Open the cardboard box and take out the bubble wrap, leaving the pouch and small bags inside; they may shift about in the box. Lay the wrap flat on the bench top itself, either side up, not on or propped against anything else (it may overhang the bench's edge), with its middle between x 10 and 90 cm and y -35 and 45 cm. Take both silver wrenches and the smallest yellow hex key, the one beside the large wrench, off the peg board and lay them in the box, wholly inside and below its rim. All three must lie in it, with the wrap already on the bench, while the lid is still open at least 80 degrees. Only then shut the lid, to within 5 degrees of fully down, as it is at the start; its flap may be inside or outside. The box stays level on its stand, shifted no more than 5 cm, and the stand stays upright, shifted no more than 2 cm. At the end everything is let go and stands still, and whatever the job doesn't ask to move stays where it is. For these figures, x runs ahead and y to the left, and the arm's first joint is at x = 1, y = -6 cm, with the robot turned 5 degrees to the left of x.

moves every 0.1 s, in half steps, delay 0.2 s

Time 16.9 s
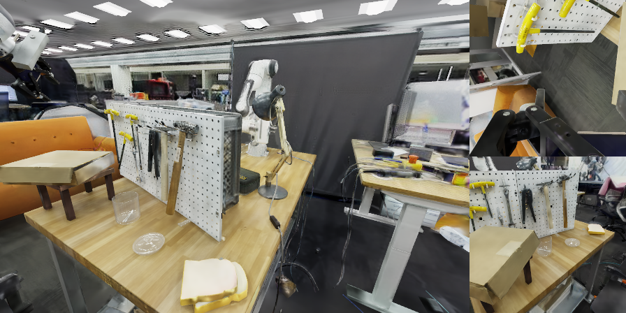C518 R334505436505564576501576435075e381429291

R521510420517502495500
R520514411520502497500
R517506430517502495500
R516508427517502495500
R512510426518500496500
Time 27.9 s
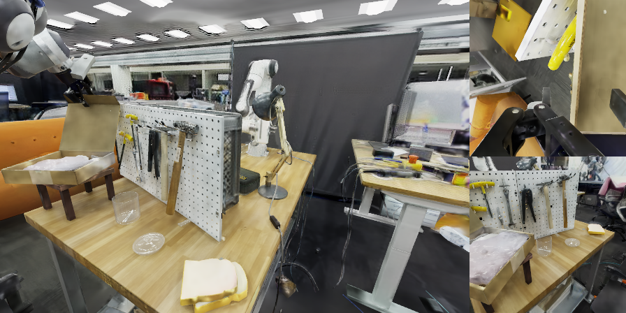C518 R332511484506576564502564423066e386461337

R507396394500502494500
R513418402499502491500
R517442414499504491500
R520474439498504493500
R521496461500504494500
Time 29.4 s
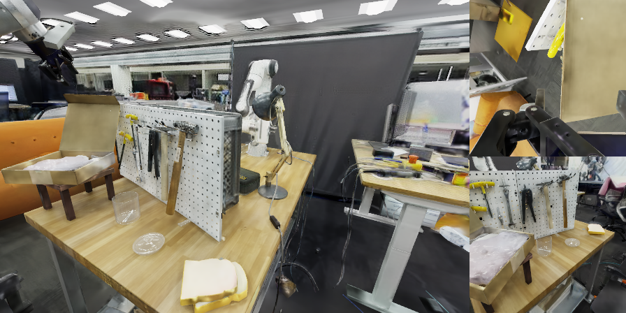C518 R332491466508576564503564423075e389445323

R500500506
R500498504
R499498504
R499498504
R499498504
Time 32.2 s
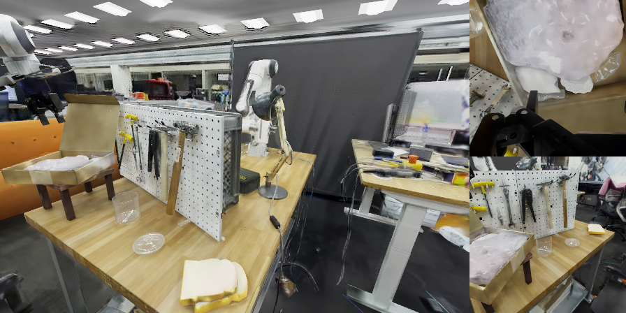C518 R329536437519598507408516535088e376453330

R481570499508572503500
R481558499505558504500
R481538499501536503500
R483524500499518502500
R484514498497508501500
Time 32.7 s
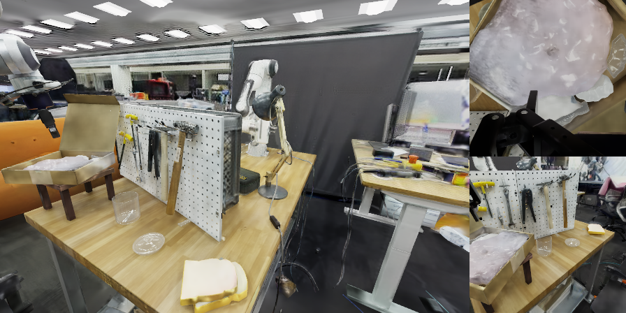C518 R328549436521598504437510577088e373457332

R484512498
R484512496
R485514494
R487514495
R493510495
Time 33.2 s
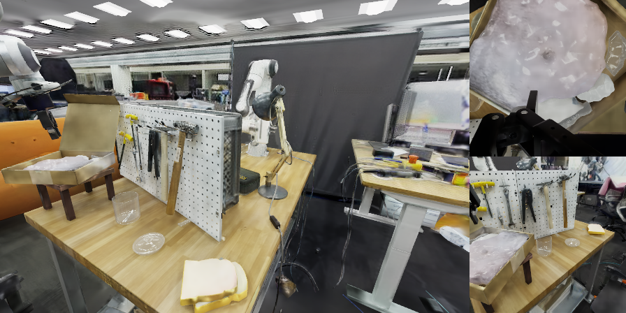C518 R327549437520598504440509579088e373458333

R499504497
hold
R503496499
R503496499
hold
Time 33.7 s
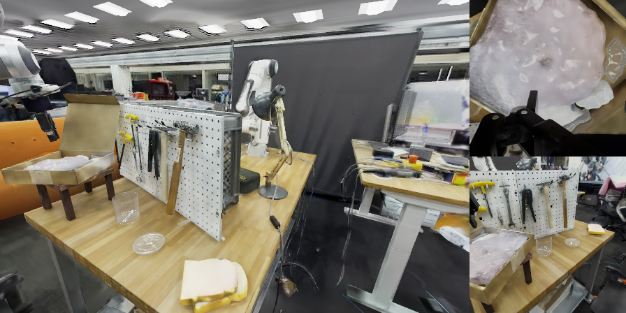C518 R326551437520598502440511579088e372459334

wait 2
R501512503499494497500
R503524510496488494500
R507550522493480489500
R511572538491472484500
R510586542490474481500
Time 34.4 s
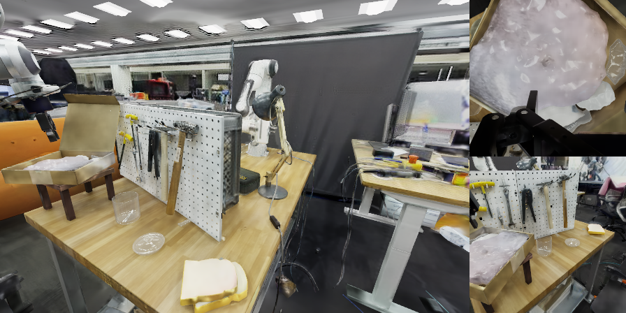C518 R326552436521598501439513578088e371461335

R508592541488478481500
R505582534489486483500
R502568529490492486500
R504546525492494488500
R507528522493496489500
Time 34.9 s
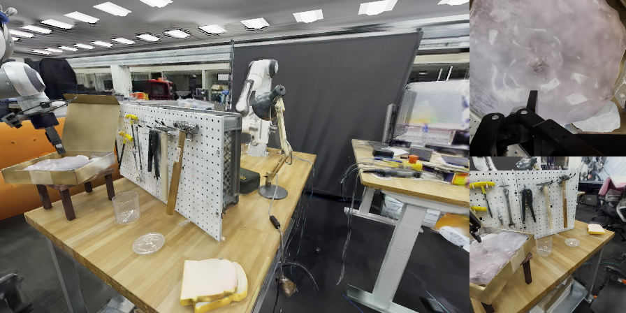C518 R327569439532595495432527568088e364476341

R508518520495496492500
R508514520495496492500
R512510513495498492500
R514506509495498492500
R516504504496500494500
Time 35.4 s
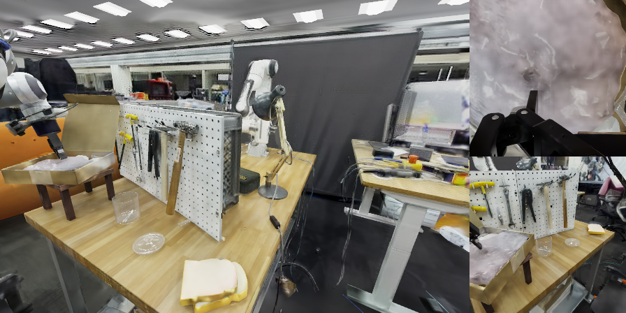C518 R327573439536593489434534567088e359487344

R517500500496500494500
R518498498496500494500
R518498496494500493500
R517500494494500493500
R517502494494500493500
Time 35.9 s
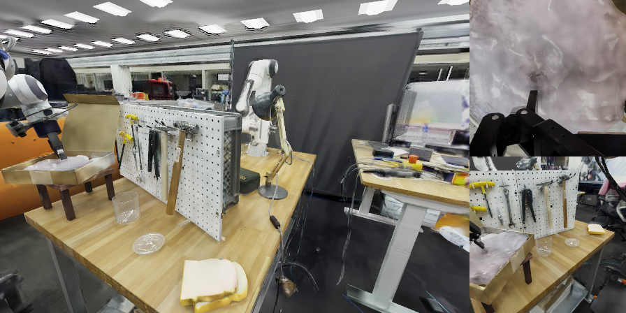C518 R329573438539591484436539566088e357491344

R513504499
R511502504
R509492505
R509480503
R510468502e508470496
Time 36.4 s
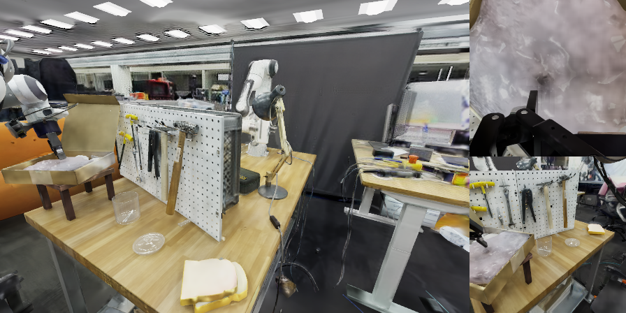C518 R330572435541589481438542566088e356493344

R509460499
R509448493500500500500
R509442488500502500500
R511440483499506502500
R515440478499508504500
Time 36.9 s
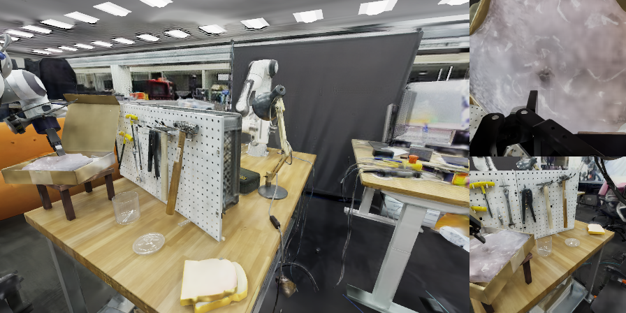C518 R330566436540590481438541567088e356491343

R517442472498514506500
R516442468497516508500
R516444463499520508500
R513444458499520508500
R512450455501520509500
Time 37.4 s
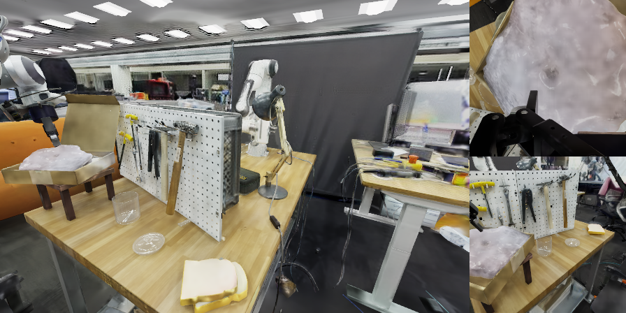C518 R329556433534592478441539571088e359482342

R510456455504520508500
R508464454505520508500
R508468454507520509500
R508472454509520510500
R511474453510520508500
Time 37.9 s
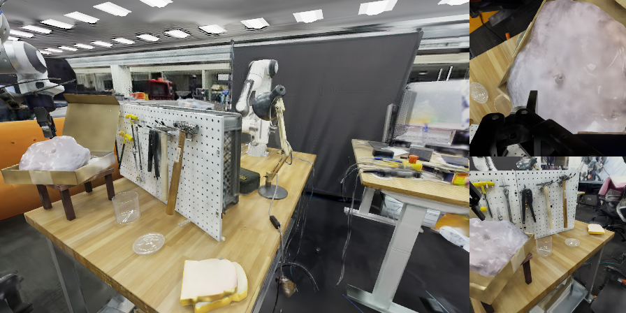C518 R329548428526593475447535577088e365472340

R514476452512520509500
R514480452512520507500
R512482449512520507500
R513484447513520505500
R512486445513520505500
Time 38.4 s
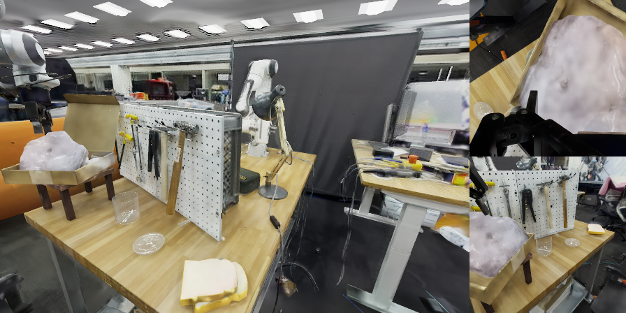C518 R328543422516596477455527585088e372458333

R512486445513520505500
R512488445513520505500
R513490447513522505500
R512492449513522505500
R514494450513522505500
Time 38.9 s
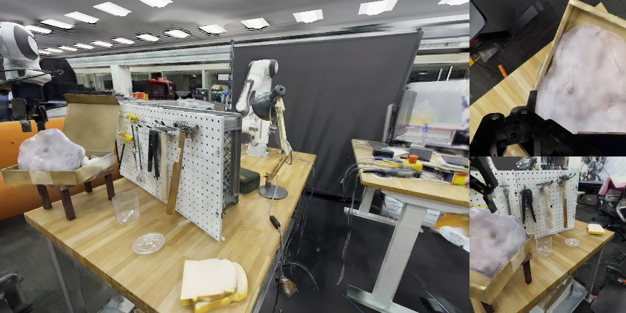C518 R327540415509598481464521591088e376448325

R514494452514520503500
R514494452514520503500
R512494449512522502500
R510496448511522504500
R512498449512522502500
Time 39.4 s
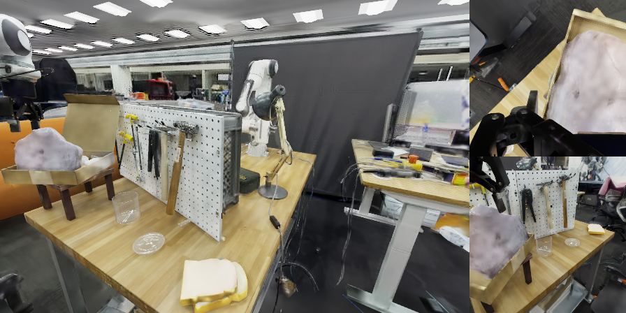C518 R327538409504599485475516596088e378441317

R512500451512520502500
R512500449515520501500
R512500449515520501500
R515500448513518499500
R515500448513514499500
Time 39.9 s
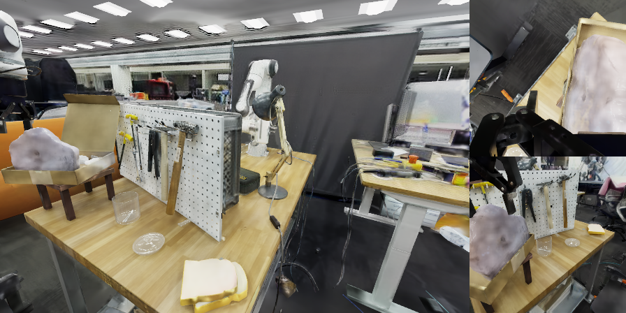C518 R326537402500599489485511598088e378436308

R516500461511510498500
R517502472509508499500
R517496495509506499500
R516490514506506500500
R517490530506504500500
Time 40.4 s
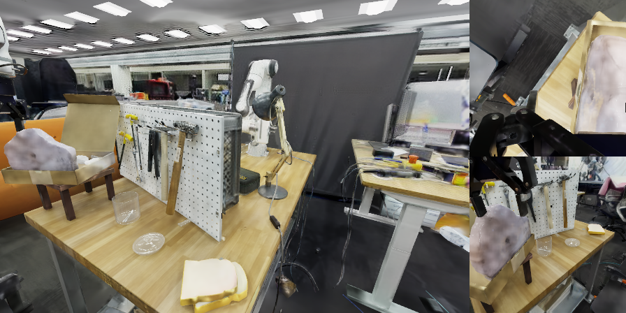C518 R326537397500600492490508599088e378432301

R514490537
R511492538
R511498534501502498500
R512502532
R514502531
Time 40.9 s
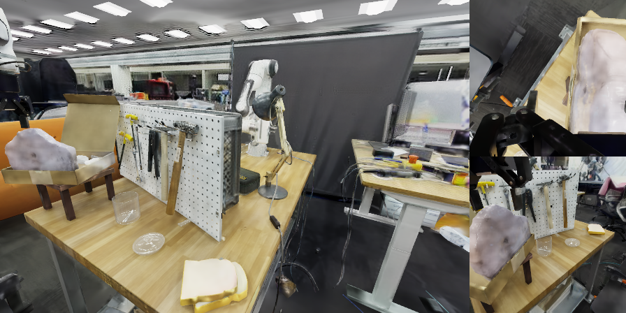C518 R327534401499600494492506599088e378433302

R515502529
R515502529
R516502527
R514502520
R513502516
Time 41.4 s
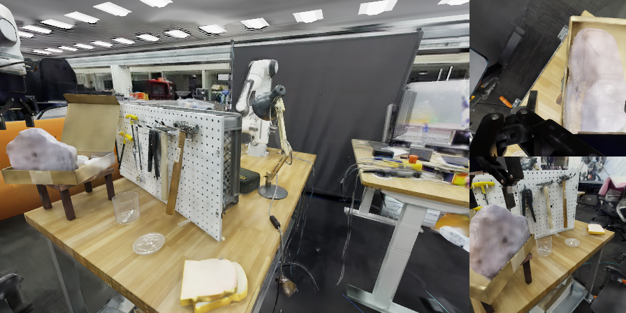C518 R327534405498600493492507599088e379434306

R513502511
R514502509
R514502507
R514502507
R511502506
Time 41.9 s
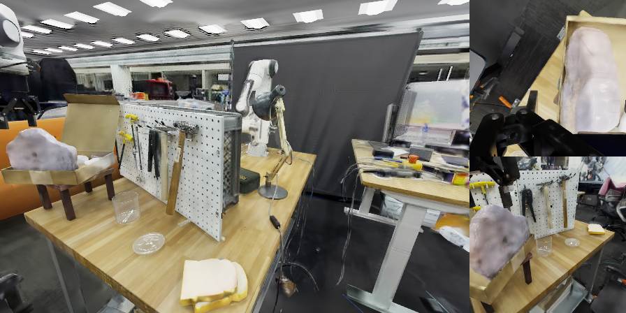C518 R327534406498600493492507599088e379435307

R508502503
hold
hold
hold
hold
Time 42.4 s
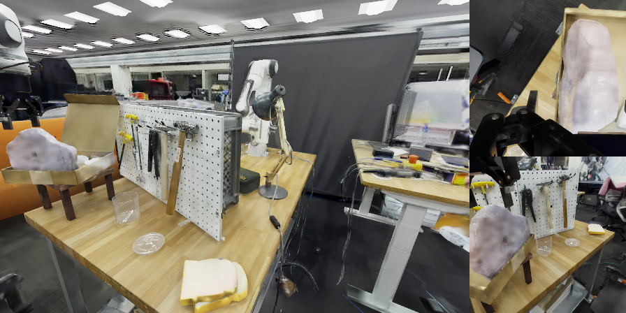C518 R329534407501600494492506599088e379435307

hold
hold
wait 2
R504506512500504500500
R506512525502508501500
R507522528502508501500
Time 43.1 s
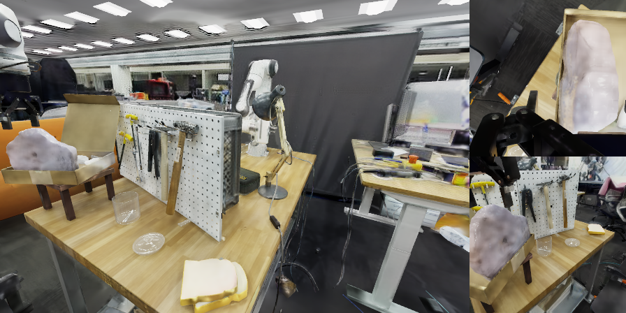C518 R329534407500600494492506600088e379435308

R507530528502506501500
R504532525
R502528522504504501500
R499522519
R501520515
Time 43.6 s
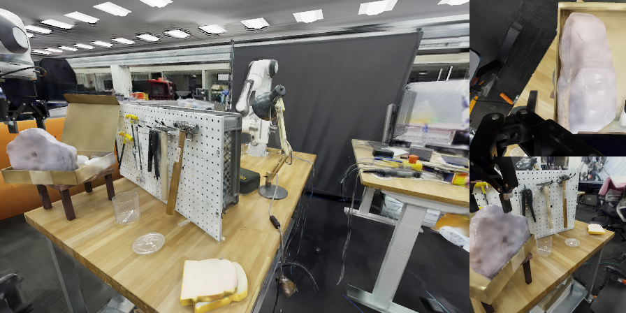C518 R331538409501600493496507600088e380437310

R501518513
R502520511
R501518509
R502514507
R500510506
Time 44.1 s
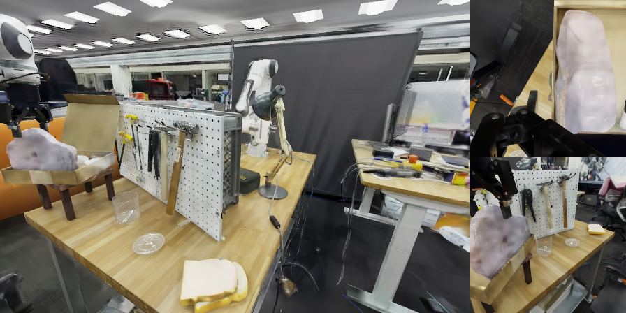C518 R331541410501600493497507600088e380438312

R500508506506500502460
R500506506506500502460
R500506504504500501460
R502506501504500501460
R502502501502500501460
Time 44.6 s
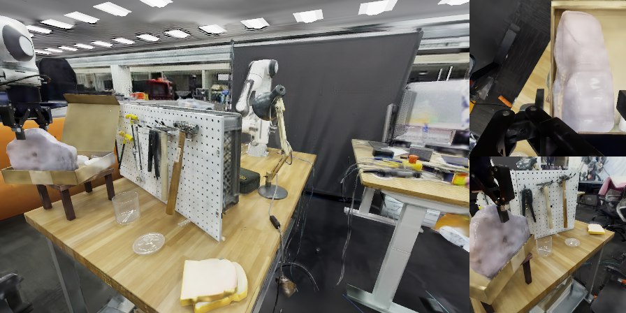C518 R331543411500600494497506600066e380438313

R501500498502500501460
R499496497500498500460
R498496495500498500461
R500498494500498500470
R502498494500500500472
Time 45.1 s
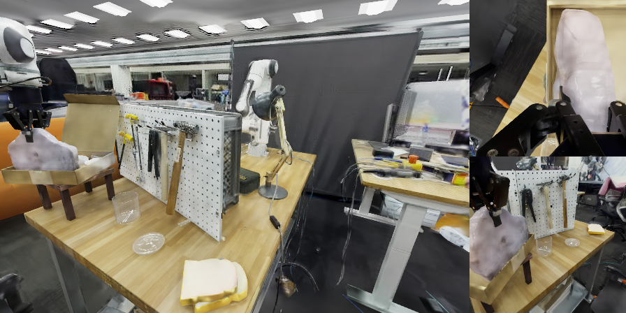C518 R331543412500600495498505600028e380438313

R501498496500500500472
R501498498500500500472
hold
hold
hold
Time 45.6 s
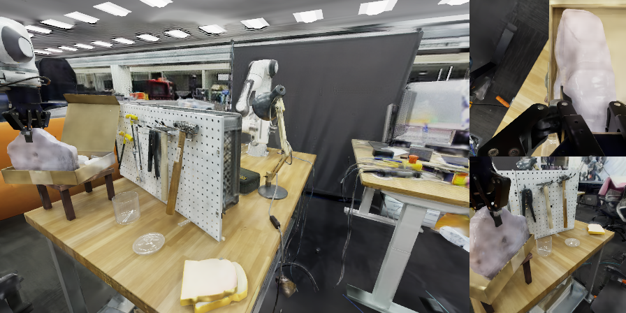C518 R331543411500600495498505600028e380437312

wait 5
R496488505
R495478509
R494450511
R494426511
R495402507
R498390506
R523398485494490498490
R547414466493480495490
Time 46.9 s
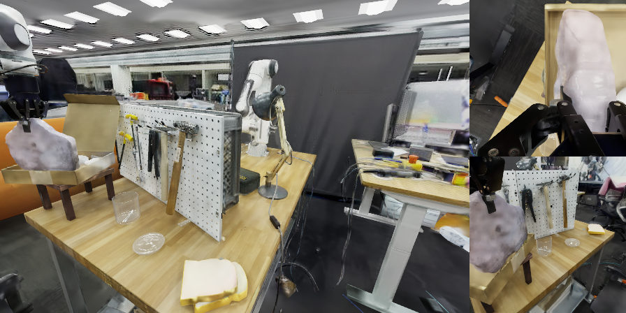C518 R331531413500600497498503600028e380436308

R568446448491472495490
R582472441489470494490
R589492433490470492490
R570502443492476493490
R569502440494476493490
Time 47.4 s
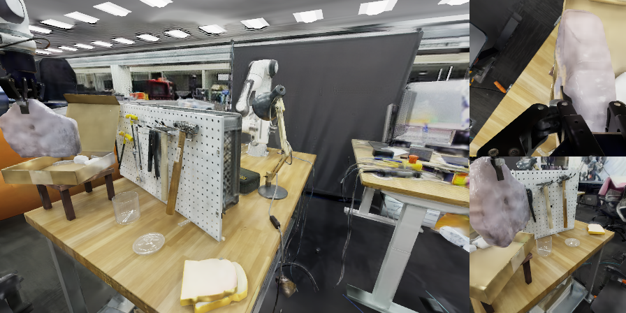C518 R339519408502600495484506599028e380432301

R570500436494474493490
R581498432494470493490
R566498443496478494490
R568498442496476494490
R571498441496474494490
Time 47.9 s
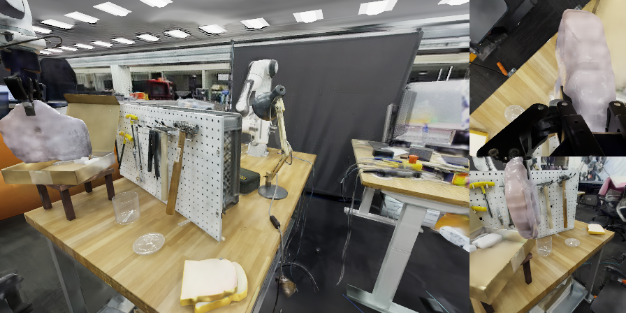C518 R352520397507599492467510594028e381428290

R579498435496470494490
R564498447498476495490
R564498447498476495490
R567498446498474495490
R575500440496470494490
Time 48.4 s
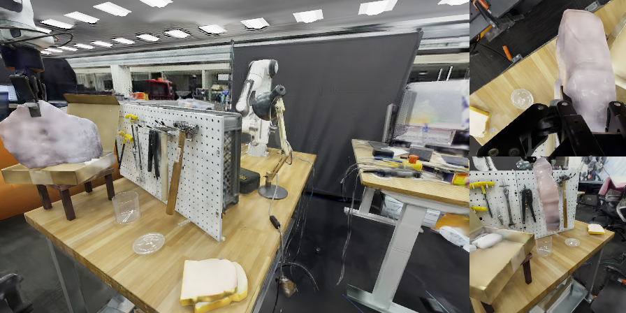C518 R363519388511599490454514588028e380426280

R562500453498476495490
R565498451498476493490
R569498451498472493490
R580498446499468491490
R567498457499474491490
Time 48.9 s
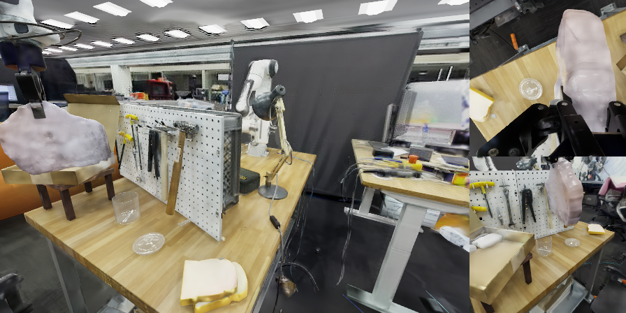C518 R374519378514598489441517579028e379426269

R572496454500474489490
R577496454500472487490
R585498448499468487490
R571498458500474489490
R571506458500470487490
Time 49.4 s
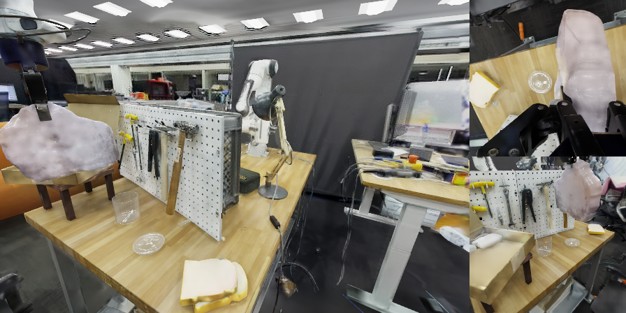C518 R387519368517598490428519566028e379426258

R573514457499464487490
R571518458499464487490
R565536462497460486490
R561552467497456486490
R547548477497462486490
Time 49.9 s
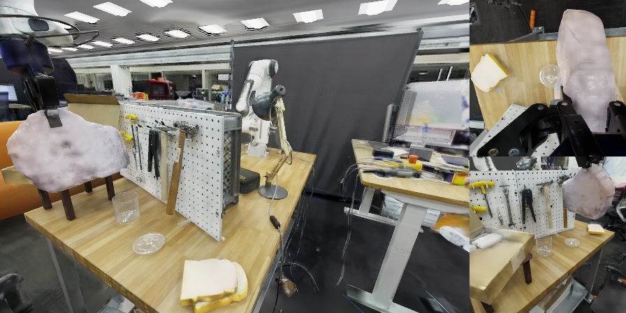C518 R399523360522597492417522551028e379428249

R540560483497462486490e493504489
R536568490497460486490e493500502
R534564493497462486490
R538570495497462486490
R539576497495460485490
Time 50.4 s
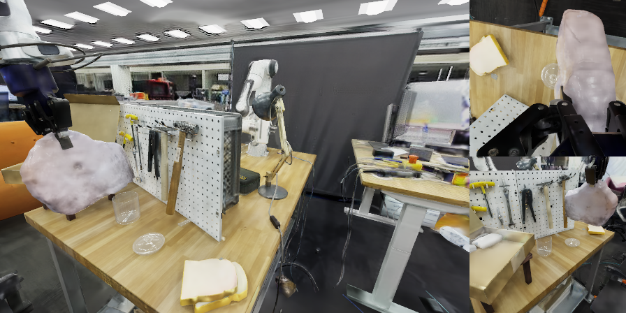C518 R404534356526596496409526532028e379429246

R539570499495462485490
R539576499494462487490
R538580501494460487490
R537574503493462489490
R526580505494466483490
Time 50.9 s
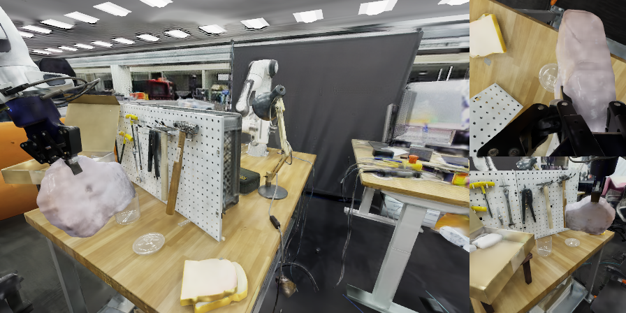C518 R408549353532595501406532510028e380428249

R514584509494468475490
R504582512497474473490
R481582516500482466490
R466582524502490460490
R466562530504496467490
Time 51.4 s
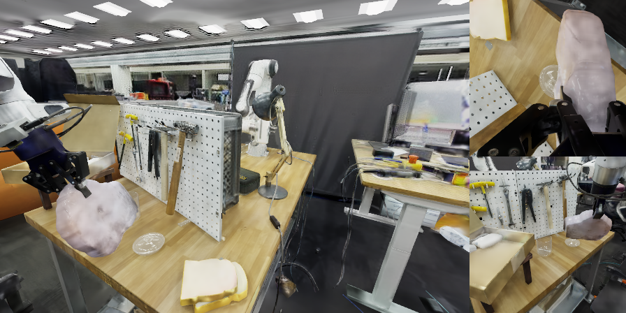C518 R412563352543590506410543490028e379426261

R458560540506498466490
R457562546506500460490
R466550547507500469490
R457558548507500470490
R456564550507500469490
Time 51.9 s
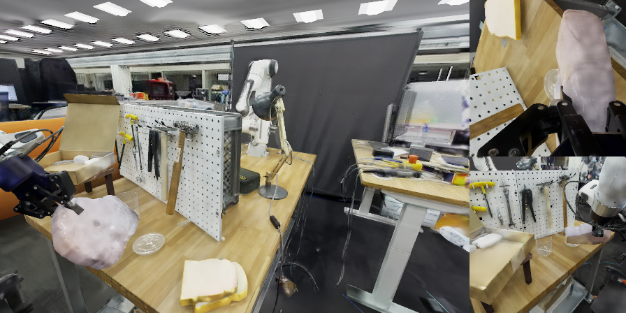C518 R405575351565576508425566488028e381428284

R454568549509498465490
R450572550510498467490
R456562545508498477490
R461558541509498482490
R470548540508498484490
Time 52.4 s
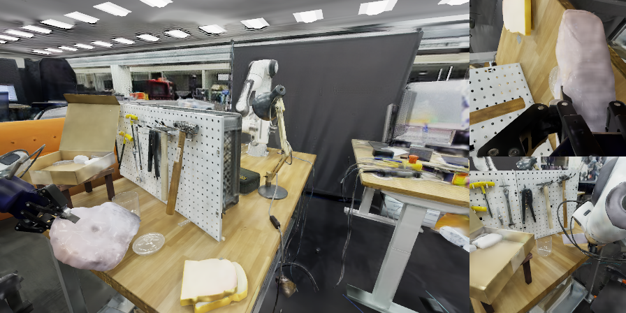C518 R401583353578562509439579489028e384435307

R475542538510498484490
R478536537509498486490
R479534535509498488490
R479530533510498491490
R482528532509496493490
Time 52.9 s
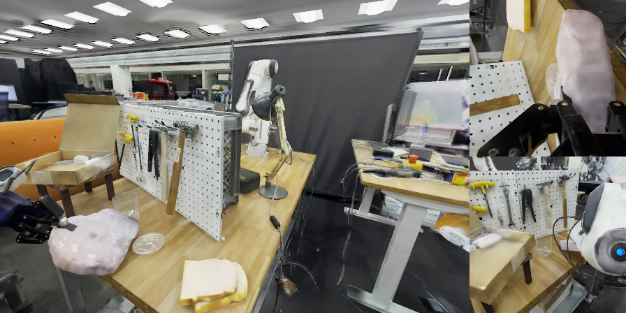C518 R397590354584553509448585490028e383445322

R483528530509496493490
R483524528509496493490
R485520529508496495490
R485514529508496496490
R487510529509496499490
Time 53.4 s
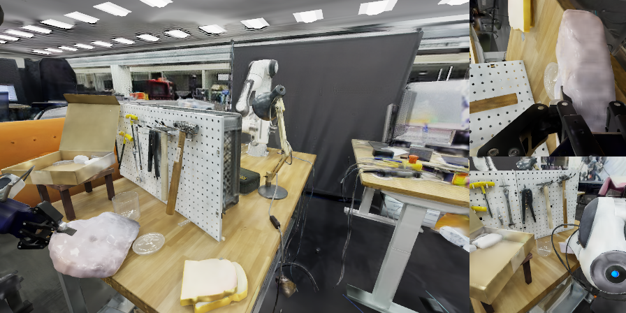C518 R397594355586550509451587491028e381450327

R489508530509496499490
R489506530509496499490
R490506522506498500490
R491506514
R493504506
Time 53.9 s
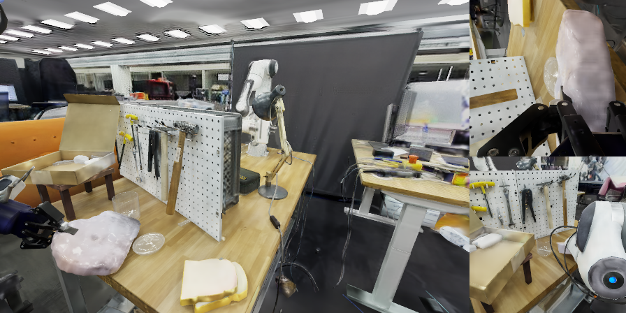C518 R396595358586549512452587492028e381452329

R496500500
hold
hold
hold
hold
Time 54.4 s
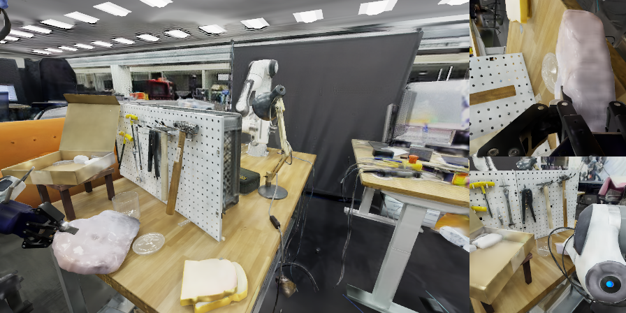C518 R395595359586549513452587493028e381453330

R503498499
R503498499
R503498499
R503498499
R503498499
R511492500
R519488501499500502514
R525482501499500504527
R529480502499498504527
R528480504497498508540
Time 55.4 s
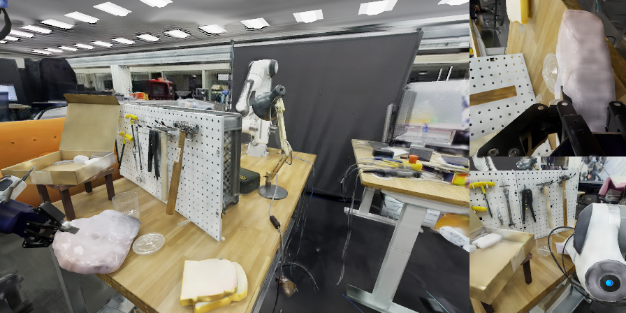C518 R396595359587548512452587494034e382452330

R526482505497496509540
R508506503494496517536
R490530498493496525528
R478552496492496527519
R474564495492496527511
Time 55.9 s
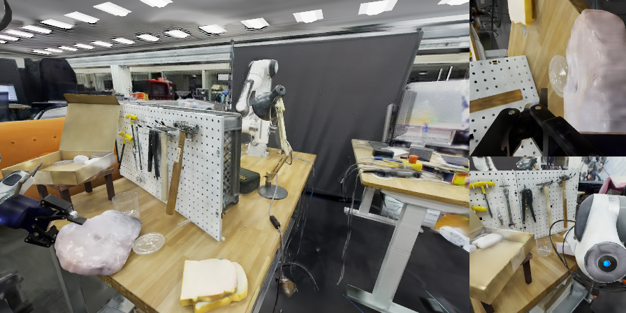C518 R400594359584553511447585494077e385449327

R476570495494496523500
R478576496494498521500
R472572494496500518500
R465568496496502516500
R456552499498502512500
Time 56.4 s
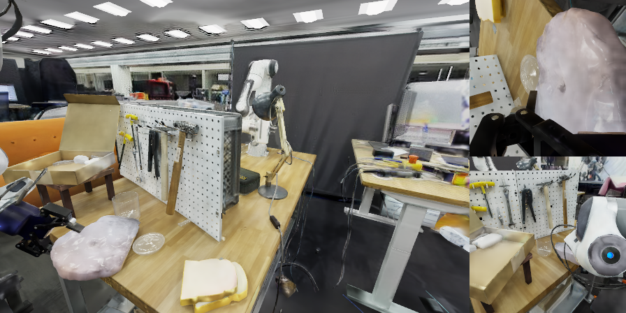C518 R396603358577563512437577491088e387451329

R453536500499500508500
R451524501
R458518499
R465514498
R470512495
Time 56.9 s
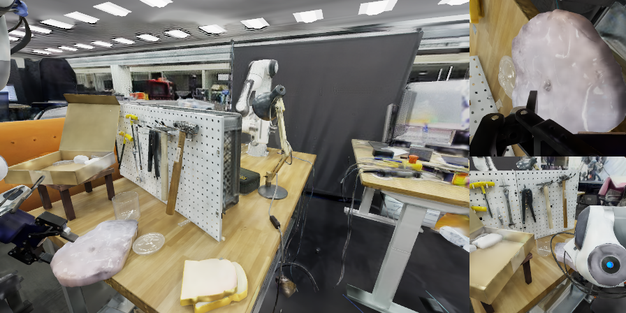C518 R389608357574567512434575490088e386455332

R472510496
R472508494
R472508494
R476508495
R482508496
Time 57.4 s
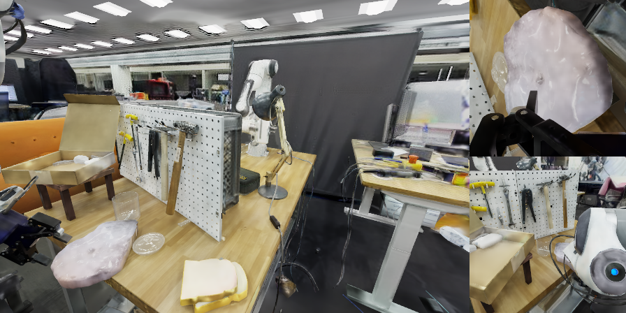C518 R385609357573567512433574490088e385455333

R487508495
R491508495
R493506495
R494506498
R496504499
